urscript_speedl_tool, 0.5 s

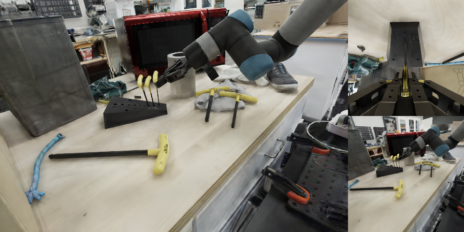R -57 198 583, -85 52 -7, 7 -1 -100, 6. Camera 303, -4 49 87, 100 8 0

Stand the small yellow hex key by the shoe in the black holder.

speedl(in_tool([0.006, 0.000, 0.004, 0.00, 0.00, 0.00]), a=5)
rq_move(254)
